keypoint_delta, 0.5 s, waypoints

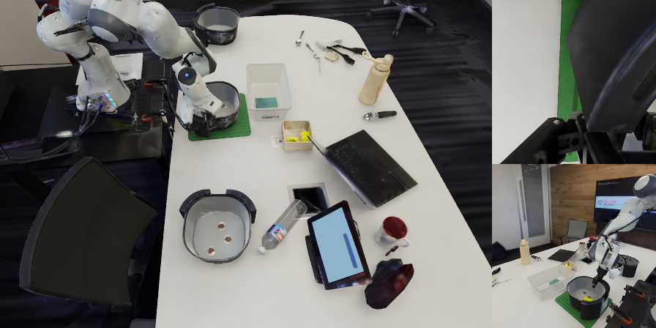R -144 1046 920, 19 96 19, -18 -16 97, 36. Camera 1120, 0 83 55, 100 0 0

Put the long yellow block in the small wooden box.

R486403494502501494496501502
